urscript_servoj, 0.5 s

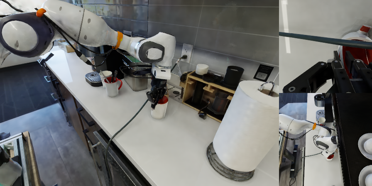R joints 1 42 -19 -73 8 104 66, 676 -170 81, -18 -4 -98, 98 9 -18, 17. Camera 249 -579 530, 53 66 -54, 78 -62 0
servoj([0.0112, 0.7336, -0.3337, -1.2692, 0.1380, 1.8208, 1.1594])
rq_move(207)

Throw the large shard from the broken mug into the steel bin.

servoj([0.0018, 0.7195, -0.3245, -1.3048, 0.1627, 1.8619, 1.1529])
